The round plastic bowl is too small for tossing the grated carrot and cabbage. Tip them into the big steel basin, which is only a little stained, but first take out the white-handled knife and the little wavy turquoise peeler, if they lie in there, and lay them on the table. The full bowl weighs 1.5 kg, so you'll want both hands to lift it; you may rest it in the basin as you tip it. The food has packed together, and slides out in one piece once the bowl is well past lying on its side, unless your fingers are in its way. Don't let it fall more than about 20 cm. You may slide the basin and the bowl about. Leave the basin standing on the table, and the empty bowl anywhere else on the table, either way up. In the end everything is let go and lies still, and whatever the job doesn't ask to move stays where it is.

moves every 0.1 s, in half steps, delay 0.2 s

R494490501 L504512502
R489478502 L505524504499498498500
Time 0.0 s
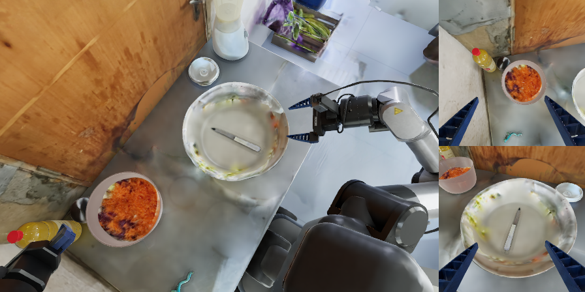C572 R558681326421560509514504599101e652654271 L415620234458583536566501575101e489582168

R473470502497504483488 L511550507495494491494
R461470504493508467488 L516570512495490487494
R450494501490508450481 L526600517491488480490
R448518502488512443488 L530616520488486475493
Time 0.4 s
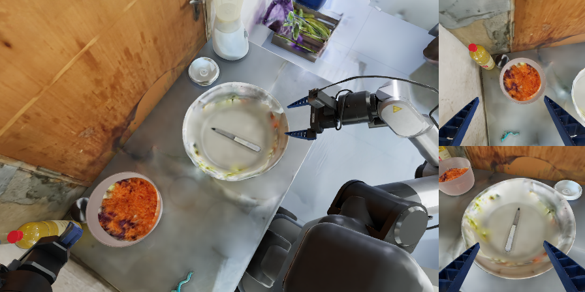C572 R555677327426566510518506598093e650647278 L417627235460585534563499577098e489582169

R444548500486510439482 L532626523485484474490
R443566501485512437487 L532626523486484476493
R444590500484512440481 L531626521489486476490e465544539
R444606500484510445487 L530626520489486476493e461552536
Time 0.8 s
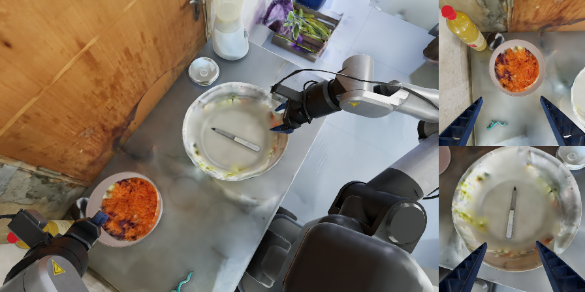C572 R544682328458590507531507595070e634623302 L423649240471593524554495584086e486586177

R454618501487510454481 L532628523490488478490
R456620500490508462487 L529628522491488480493
R464620502494506473488 L526624517493490483494
R466616501494504482494 L522620515495492487500
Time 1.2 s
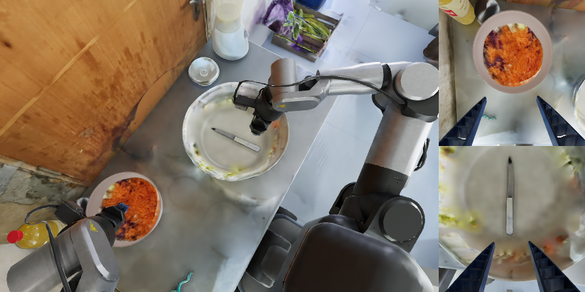C572 R533702328491600500541504591047e600615319 L429674244484598514545494589075e480596185

R478598501497502490500 L519602512495496491500e466560508
R484582500 L515586510
R491556501 L511558507
R496538500 L508540502
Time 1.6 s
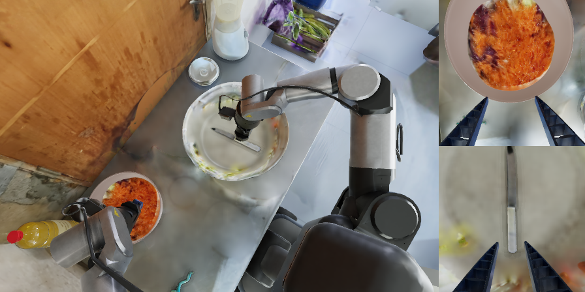C572 R526723328501600497543502590038e580621322 L433696247490599510540495592071e474607190

R498518501 L504518502
R501508502 L504508502
hold
hold
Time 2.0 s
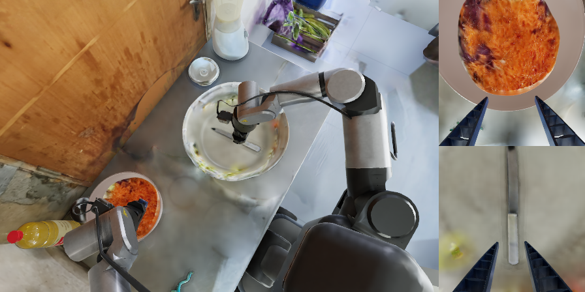C572 R524729328502600497543502590038e576624322 L434702248491599510540494591071e472611190

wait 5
R500514500 L502522499
R500528500 L503542498
R503542498 L510556494
R503548498 L511558496
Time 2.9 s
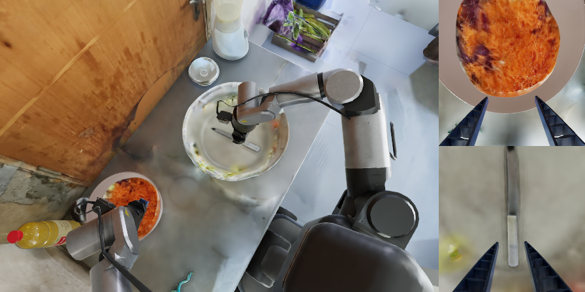C572 R524731328501600497543502590038e576625322 L434705248491599510540494591071e472612190

R503540498 L513546495
R503530498 L515532494
R502518499 L510516494
R503512501 L505508493
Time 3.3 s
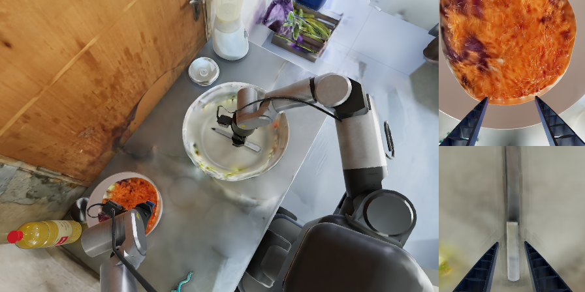C572 R524739328502600497543502590038e573629322 L436715247491599510540494591071e470617189

R501504502500500500462 L499500494e492506486
R500502500500500500462 L496498498e493506488
R500500500500500500476
R500500500500500500483
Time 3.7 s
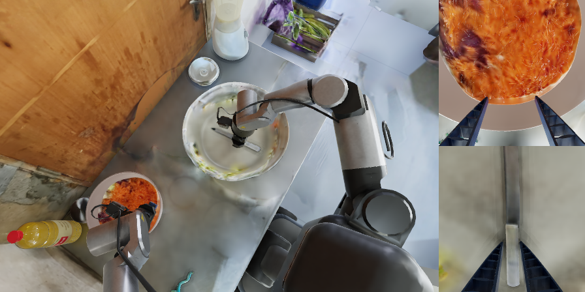C572 R525741328502600497543502590020e572630322 L437716246491599510540495591071e469617188

R500500500500500500484
R500500500500500500484
hold
hold
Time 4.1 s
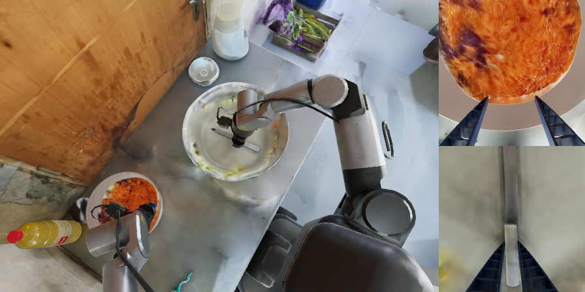C572 R525741328502600497543502590017e573629322 L437717246491599510540494591071e469617188

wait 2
R501484502 L507498496
R503470501 L515500494
R509436508 L529500490499496498500
R515410514 L545500486497494495500
R530390531501504502490 L567504480493492488500
R545382541501508502490 L580506479491490484500
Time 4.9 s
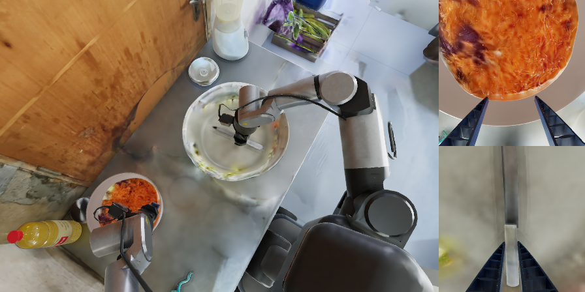C572 R528731329503600496543502590017e579625322 L442716246492599510538494592070e469614187

R563390553502514503490 L600506477489490476500
R575402561502518503490 L610506474487490470500
R588424569501524502490 L614504473488492468500
R592438576499526503490 L614502473488496468500
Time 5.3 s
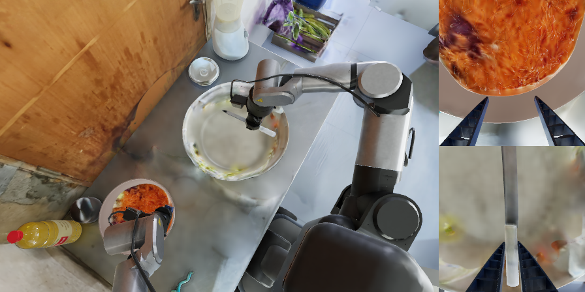C572 R539712338503600497549501587017e592618321 L457716242503600505530495595070e470612186

R603466579499528503490 L614504469487498466500
R607488581501530502490 L614504466489502465500
R611524577500530500490 L610504459489506469500e503498505
R607550572500528500490 L610502455488508472500e507492508
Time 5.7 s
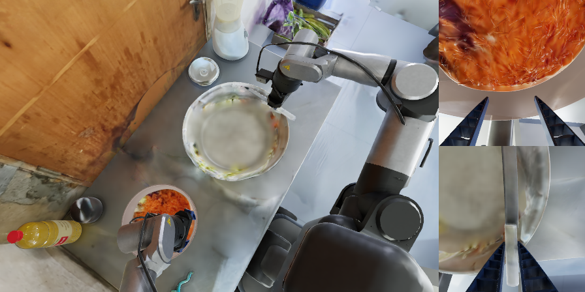C572 R558702353501600497563502578017e605617319 L478716237525597497527496596070e470612186

R591578561499522498490 L602502448489512481500
R577596550501516497490 L600502445492514486500
R557602534500508496490 L594500439495518491500
R547598521500504496490 L589498435496520498500
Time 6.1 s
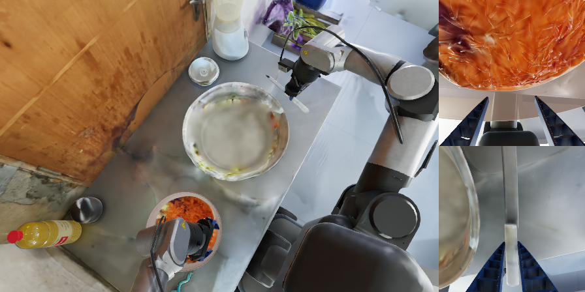C572 R576713367499600497575503567017e607620319 L499717229540591489532497595070e471611186

R530588512 L574498436497520499500e531454517
R527578507 L561498437497522499500e534456522
R518564503 L543500447497516502500
R513552502 L538500455496512500500
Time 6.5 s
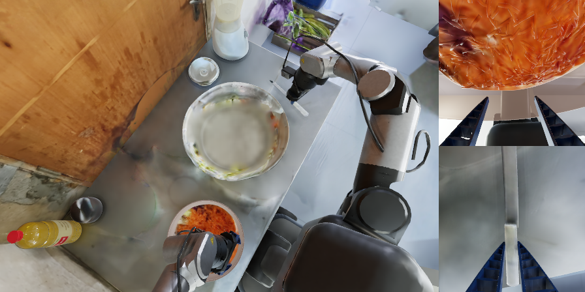C572 R582732372499600497576502565017e600626322 L515716217540590483544497590069e474606187

R507536500 L527500466497508499500
R502524499 L518500476
R498510501498502501522 L510500485e516486512
R496502500498500501522 L506500490e513490511
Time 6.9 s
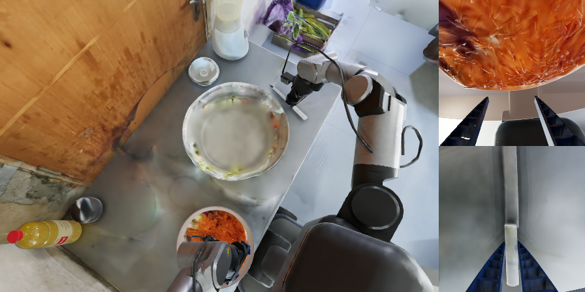C572 R585741372501600497576501565017e596632323 L521716211538590480551498586069e477602189

R498500501500500500517 L502500492
L502500492
L502500492
L502500492
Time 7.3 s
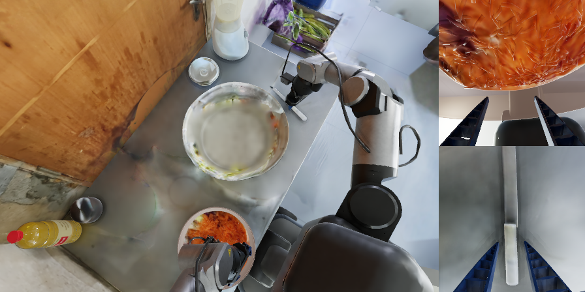C572 R585742372501600496577502564037e596634323 L522716210538590480551498586069e479600190

L501500495
L501500495
L501500497
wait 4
R495488499 L497490499500500500494
R491476496 L496480500500500500494
R482458489500480500511 L480460502500502500490
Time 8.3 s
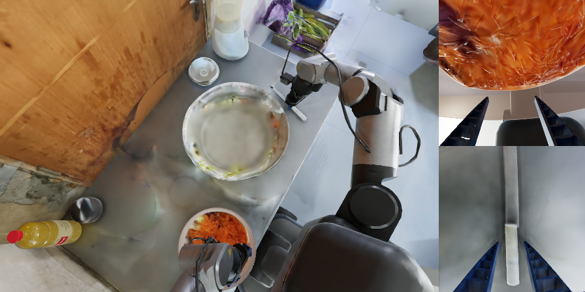C572 R584742372501600497577502564037e596633323 L522716209538590479551499586069e479600189

R477450484500458500511 L467446507503502501493
R464450482499438503524 L438442513506504499489
R463456480500426504518 L419444512506506494492
R462462478502424503528 L403456512507508492489
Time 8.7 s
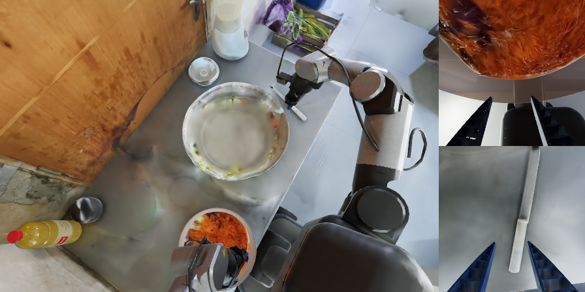C572 R581734370502600497561501579051e599627322 L518708207538589476553500585057e478597184

R464466477501424502519 L398468508507510492493
R461470476499422503528 L395482506507512489489
R462472478499422503519 L394490504507514489492
R464470477501424502510 L394502501506512490489
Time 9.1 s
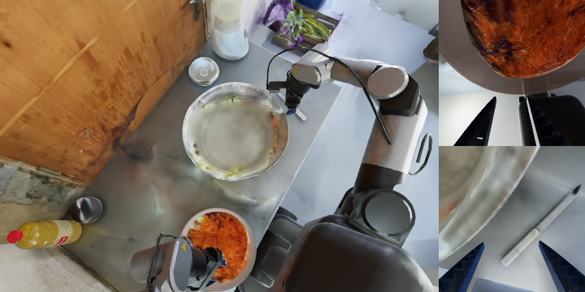C572 R573726365502600499502501600090e603622320 L496699208543587475561492579043e473601176

R463470475501424502500 L398510499506512490493
R458476476499452503500 L417520497504510491495
R455482475499480503500 L433524497503506494500
R452490472500494500500 L460524498
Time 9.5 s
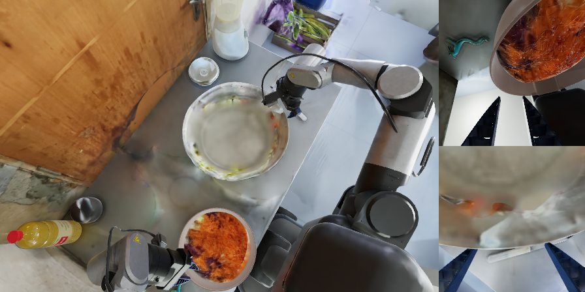C572 R566721361501600500458500591100e605620319 L479699206547584473567485573033e469609176

R446498471 L476522498
R432500463 L488512500
R425500458 L492506502
R412498452 L495502503
